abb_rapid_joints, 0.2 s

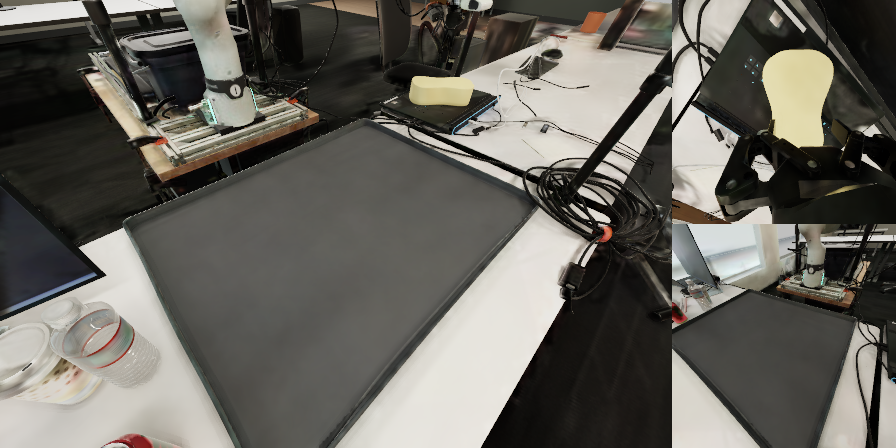R joints 55 51 12 -63 -12 115 24, 358 683 152, 1 0 -100, -70 72 -1, 88. Camera 910 -357 469, -51 46 -72, 67 74 1
MoveAbsJ [55.1,51.3,11.9,-63.5,-11.8,115.0,24.3], vmax, fine, tool0;
g_MoveTo 88.2;

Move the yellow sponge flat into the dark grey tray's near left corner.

MoveAbsJ [54.9,51.0,12.0,-64.1,-11.5,115.3,23.7], vmax, fine, tool0;
g_MoveTo 88.5;
